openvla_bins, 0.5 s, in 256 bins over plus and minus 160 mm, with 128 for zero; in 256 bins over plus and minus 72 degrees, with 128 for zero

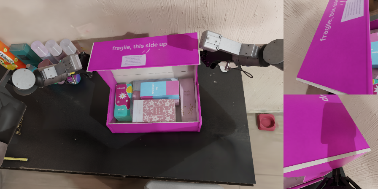R 193 -135 715, -52 -17 83, 28 -96 -2, 0. L -150 -120 777, 74 -32 60, 32 94 11, 0. Camera 838, -19 -41 -89

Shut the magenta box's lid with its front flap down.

131 187 131 134 130 118 0 132 187 132 133 136 132 0
